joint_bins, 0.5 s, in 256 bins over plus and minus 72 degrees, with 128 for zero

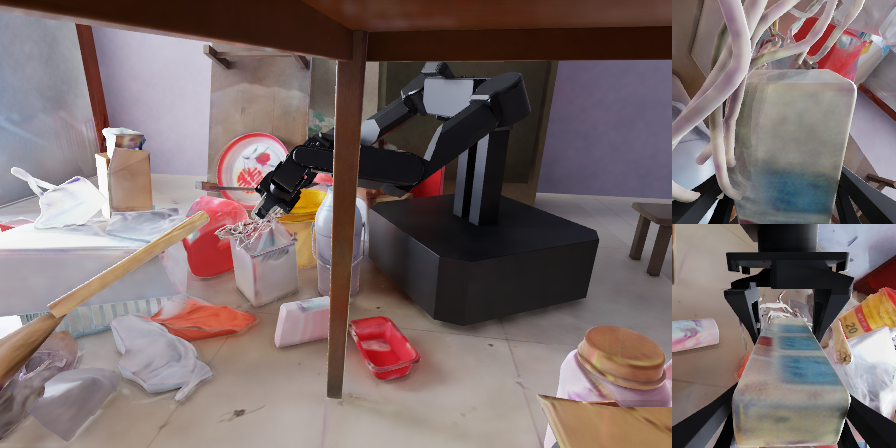R joints -51 27 56 -91 -20 18 39, 558 -25 420, 68 55 -48, 72 -37 59, 62. L joints 62 -4 -30 45 101 63 -62, 616 22 382, 10 -78 -61, 72 -37 59, 66. Camera 834 1159 731, -32 -88 -34, -94 34 0

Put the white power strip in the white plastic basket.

129 128 129 128 129 127 127 113 128 126 128 131 128 130 126 220
